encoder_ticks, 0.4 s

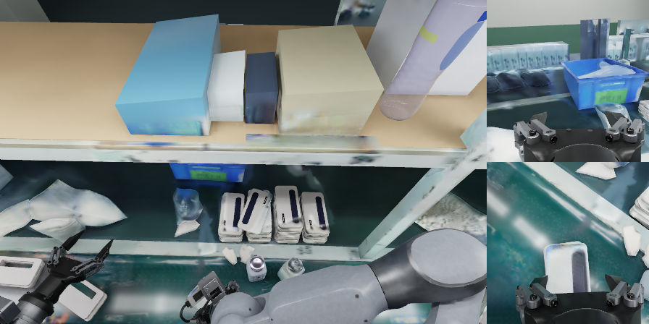R joints -145 -60 98 133 140 -19 58, 293 27 70, 26 25 -93, 68 -73 -1, 89. L joints 101 -63 -73 -135 -39 35 21, 413 342 212, 93 -22 -29, -23 -97 0, 90. Camera 195 -60 869, 59 2 -81, 3 -100 0
399,1363,3165,3563,3645,1835,2710,89,3194,1330,1219,509,1600,2441,2285,90

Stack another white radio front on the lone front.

465,1370,3234,3426,3825,1874,2784,90,3194,1330,1219,509,1600,2441,2285,90
